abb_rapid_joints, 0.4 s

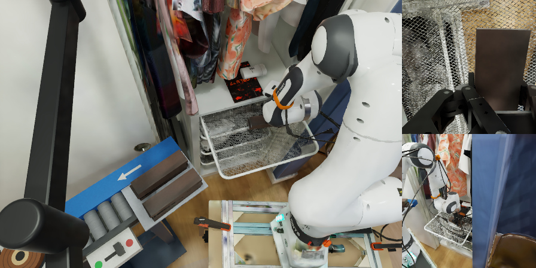R joints 4 30 -4 -145 -13 179 -86, 10 -442 -41, -3 -5 -100, -18 98 -4, 46. Camera 322 146 968, 1 -45 -89, -100 -2 0
MoveAbsJ [4.3,29.6,-4.4,-145.2,-12.8,179.2,-86.5], vmax, fine, tool0;
g_MoveTo 46.3;

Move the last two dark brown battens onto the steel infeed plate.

MoveAbsJ [20.7,13.6,-18.1,-155.5,-20.6,171.4,-77.5], vmax, fine, tool0;
g_MoveTo 5.9;
